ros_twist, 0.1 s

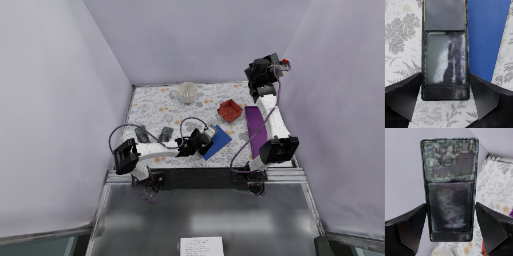R 461 -360 388, 79 -58 -21, -53 -47 -70, 76. L 192 -27 94, 61 -38 -69, -67 -72 -20, 76. Camera -179 -20 952, 49 4 -87, -3 -100 -6

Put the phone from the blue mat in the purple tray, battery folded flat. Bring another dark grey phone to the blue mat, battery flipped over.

right_twist: {linear: {x: -0.008, y: -0.084, z: -0.209}, angular: {x: 0.40, y: 0.95, z: -0.36}}
right_gripper: {position: 0.058}
left_twist: {linear: {x: -0.008, y: -0.018, z: -0.113}, angular: {x: -0.12, y: 0.06, z: 0.06}}
left_gripper: {position: 0.057}
